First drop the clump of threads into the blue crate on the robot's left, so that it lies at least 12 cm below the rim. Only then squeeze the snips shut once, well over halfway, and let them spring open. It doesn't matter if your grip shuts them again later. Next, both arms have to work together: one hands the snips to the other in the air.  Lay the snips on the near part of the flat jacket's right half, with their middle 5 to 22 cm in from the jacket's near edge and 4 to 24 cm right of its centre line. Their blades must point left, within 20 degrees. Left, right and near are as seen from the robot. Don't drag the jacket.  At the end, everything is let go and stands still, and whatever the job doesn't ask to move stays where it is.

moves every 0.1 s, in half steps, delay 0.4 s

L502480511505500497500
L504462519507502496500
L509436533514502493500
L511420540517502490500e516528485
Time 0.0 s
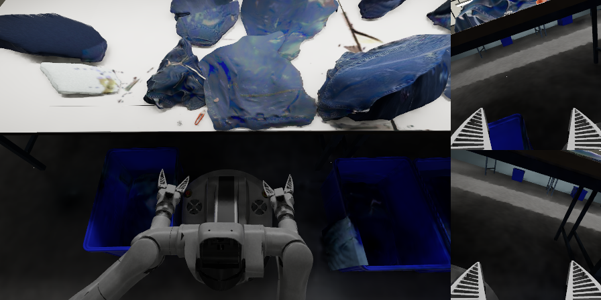C559 R561788377499541591595473513119e537744217 L434781380503536593595529486119e379720240

L515400553522504487485e517538490
L509390560524504487485
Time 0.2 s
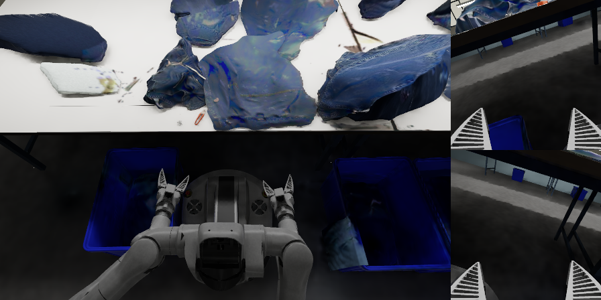C559 R561788377499541591595473513119e537744217 L434778382504534594595529486119e379720240

L511386568522508485479
L513386577521510482485
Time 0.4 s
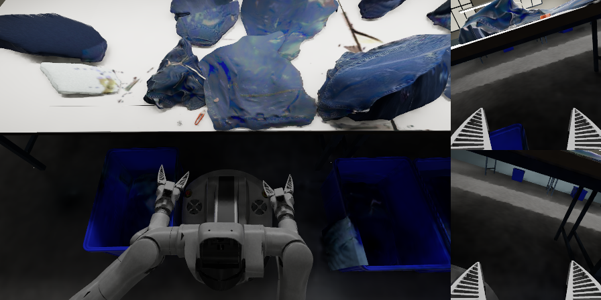C559 R561788377499541591595473513119e537744217 L436770386506528596596526486119e380722239

L506400588514512483479
L507408594510516484486e465522590
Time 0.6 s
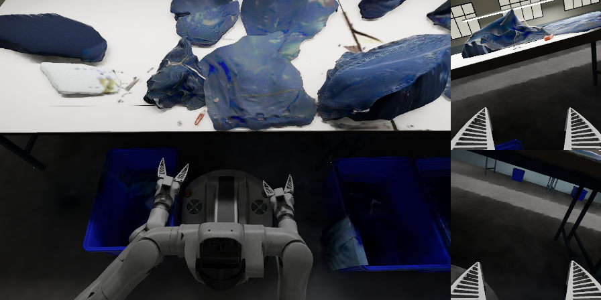C559 R561788377499541591595473513119e537744217 L437760392508521597597522487103e381726239

L503430593505518487483e462498592
L502450589501520488489
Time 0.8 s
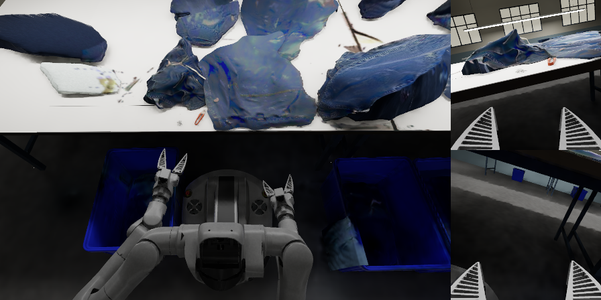C559 R561788377499541591595473513119e537744217 L438749399513514598598516485086e380731244

L497468573496518489500
L494478560496516493500
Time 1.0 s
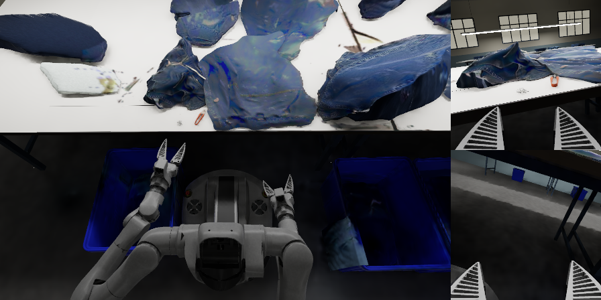C559 R561788377499541591595473513119e537744217 L439741408519510598598509480071e377734252

L496490534499510498500
L497494512
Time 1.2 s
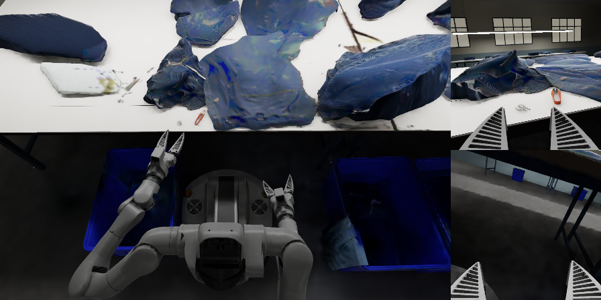C559 R561788377499541591595473513119e537744217 L440737417527510596596504472059e373733260

hold
hold
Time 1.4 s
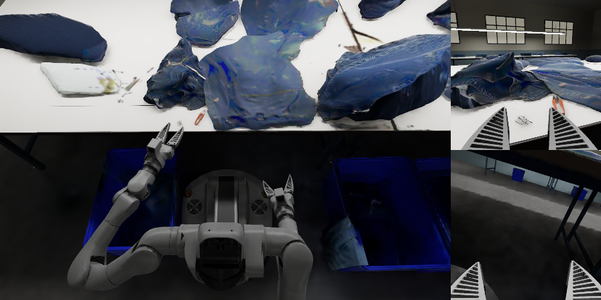C559 R561788377499541591595473513119e537744217 L439735423533511594594500467059e372731266

hold
L504506511500500500495
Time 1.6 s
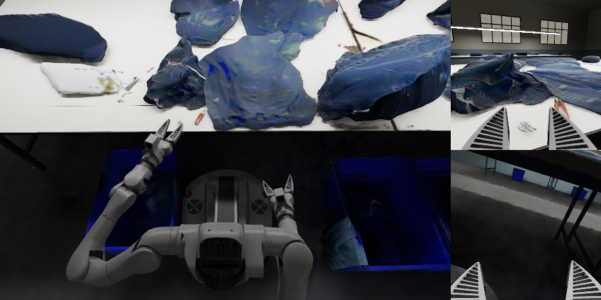C559 R561788377499541591595473513119e537744217 L439735425534511593594500466059e371731268

L505516522500500500495
L504520528502498500495
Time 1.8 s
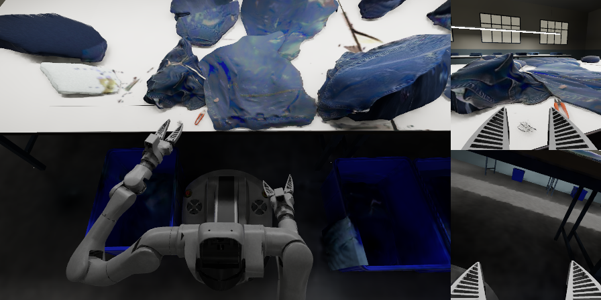C559 R561788377499541591595473513119e537744217 L439735425534511593594500465059e371731268

L503522530502498500495
L502520525502500500495
L499518520502500500495
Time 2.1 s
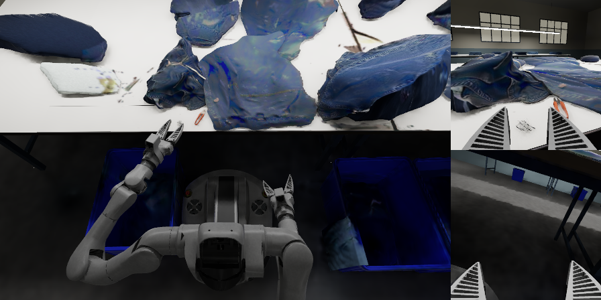C559 R561788377499541591595473513119e537744217 L440736426535511593594500465055e371731270

L501516513502500500495
L500510508502500500495
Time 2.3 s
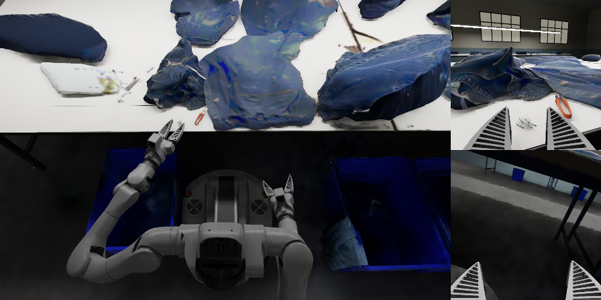C559 R561788377499541591595473513119e537744217 L441741429534511593594500466050e370731273

L499508504500500500495
L498506501498500500495
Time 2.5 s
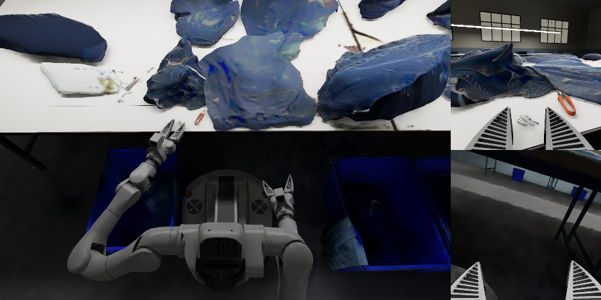C559 R561788377499541591595473513119e537744217 L441743431534511593594500466046e370731275

L498506501498498501495
L496508501498498501495
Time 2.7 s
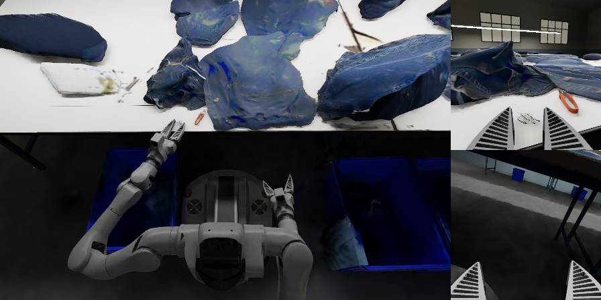C559 R561788377499541591595473513119e537744217 L441743432534510593594500465042e370731276

L500506500498500500495
L500506500498500500495
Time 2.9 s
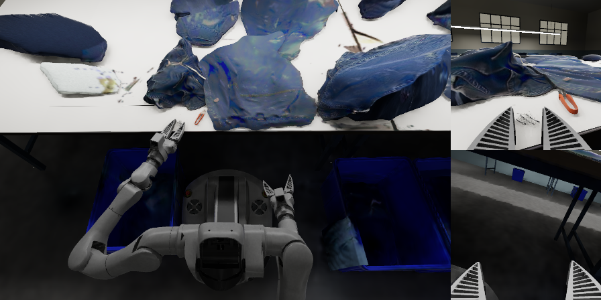C559 R561788377499541591595473513119e537744217 L441743432535510593594500465038e370731277

L498506500498500500495
L498506500500500500495
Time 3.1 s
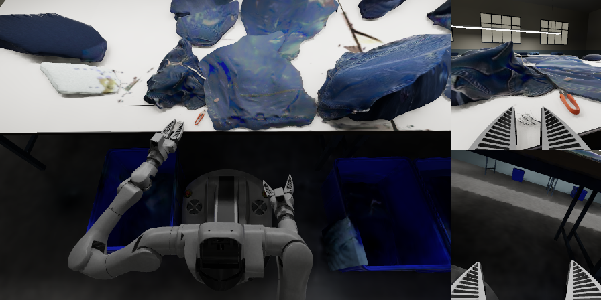C559 R561788377499541591595473513119e537744217 L441743432534510594594500466034e370731277

L498506500500500500495
L498506500500500502495
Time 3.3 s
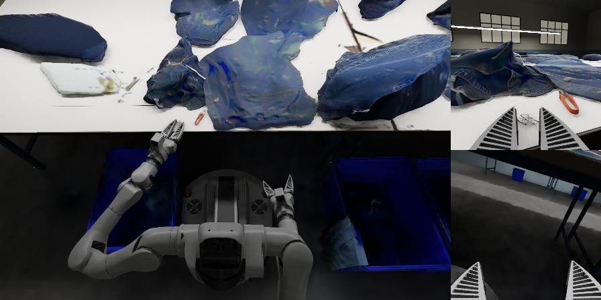C559 R561788377499541591595473513119e537744217 L441743432534510593594500465030e370731277

L498506501500498502495
L498506501498498500495
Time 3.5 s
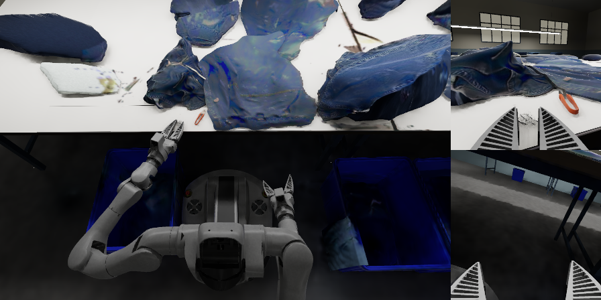C559 R561788377499541591595473513119e537744217 L441743432534510593594500465026e370731277

L496506501498500500495
L498506500500500502508
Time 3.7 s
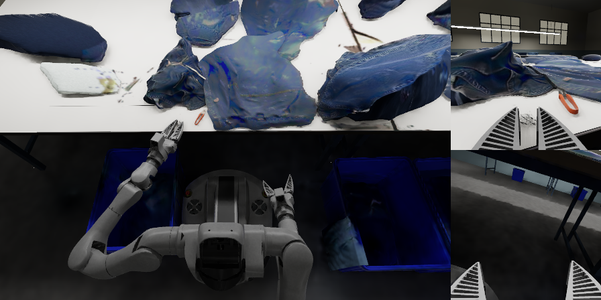C559 R561788377499541591595473513119e537744217 L441743432535510593594500465024e370731277

L498494500
L499482498
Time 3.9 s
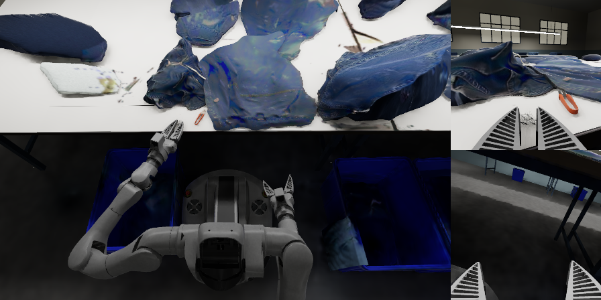C559 R561788377499541591595473513119e537744217 L441743432534510593594500466023e370731277

L500464492
L501450488
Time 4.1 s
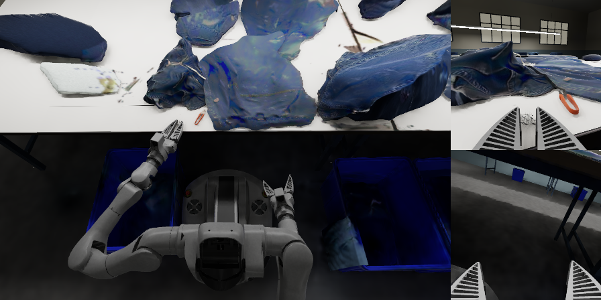C559 R561788377499541591595473513119e537744217 L441743432535510593594500465022e370731277

L498452483
L499456479
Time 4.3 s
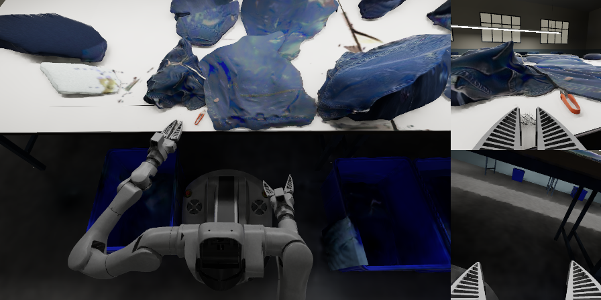C559 R561788377499541591595473513119e537744217 L440743432534511594594501466022e370730277

L501476486
L503492495
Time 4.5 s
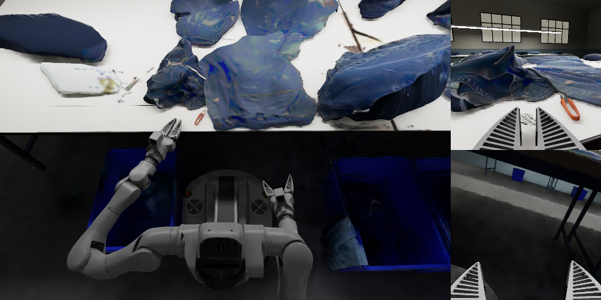C559 R561788377499541591595473513119e537744217 L440737431534511594594501466022e370729275

L503496497
L503494497
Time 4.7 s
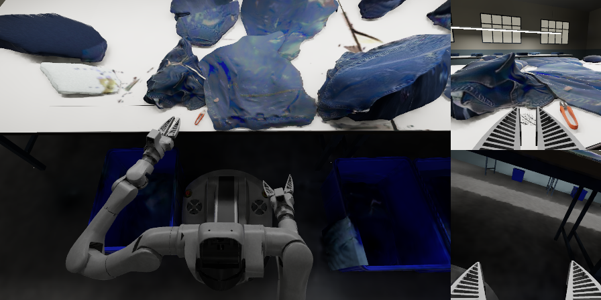C559 R561788377499541591595473513119e537744217 L439733430534511594594501466022e370729274

L505494497
L504494499
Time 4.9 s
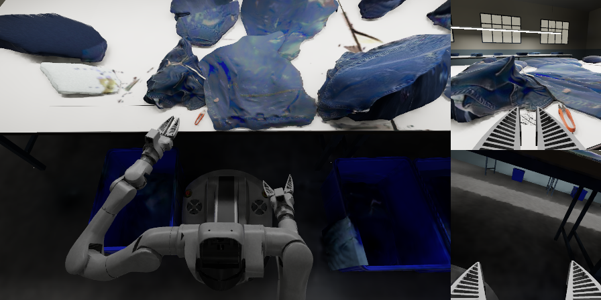C559 R561788377499541591595473513119e537744217 L439733429534511593594501466022e370729273

L502496499
L502496499
L502496500
hold
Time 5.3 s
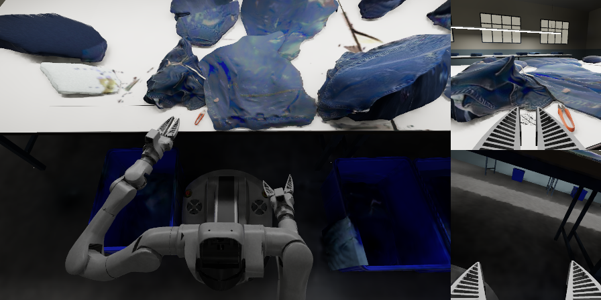C559 R561788377499541591595473513119e537744217 L439732429534511593594501466022e370729273

hold
L476494490
L449492480
L416506472
L399510466
L382522460
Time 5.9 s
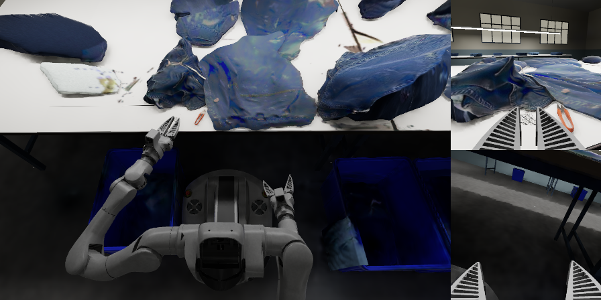C559 R561788377499541591595473513119e537744217 L439730428535509593594501465022e370729271

L373530454
L372552452490492500500
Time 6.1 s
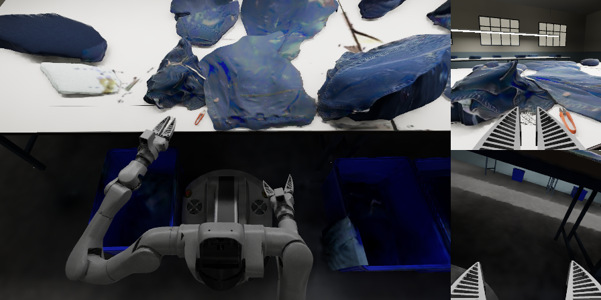C559 R561788377499541591595473513119e537744217 L431728425536509593593501464022e372731265

L378568451485488501500
L394594453483488502500
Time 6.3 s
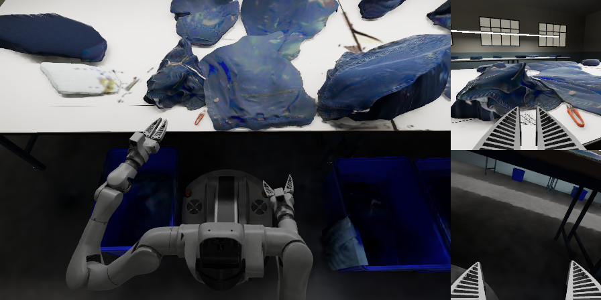C559 R561788377499541591595473513119e537744217 L421728421536509593593501464022e374732258

L408608454483488502500
L426616458485488501500
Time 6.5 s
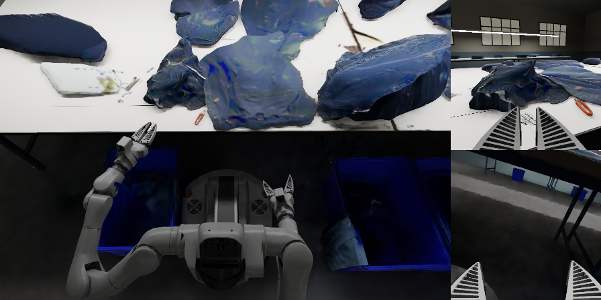C559 R561788377499541591595473513119e537744217 L408731416534511593594501465022e377732251

L441626462485488501500
L452630466485488503500
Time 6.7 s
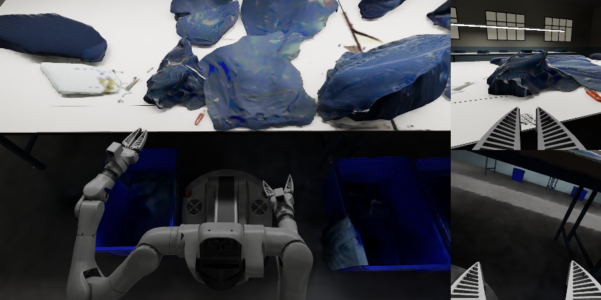C559 R561788377499541591595473513119e537744217 L398740411531516594595500469022e379732246

L460630468485490503500
L462628469485490503500
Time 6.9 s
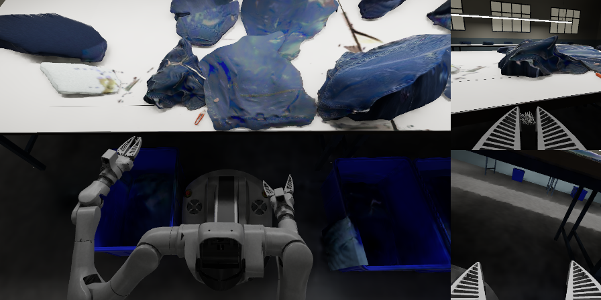C559 R561788377499541591595473513119e537744217 L390751407527521594596499473022e381732242

L464630469487490503500
L462630469487488503500
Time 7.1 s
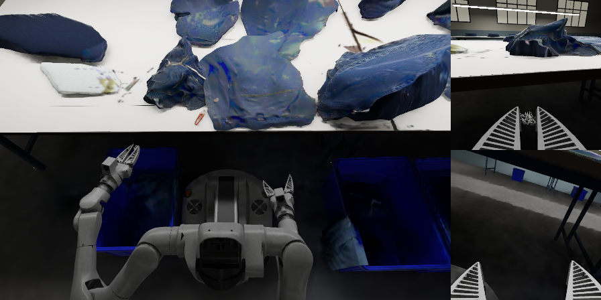C559 R561788377499541591595473513119e537744217 L386764404523526594597498476022e383733240

L460628470487488503500
L462626471487490503500
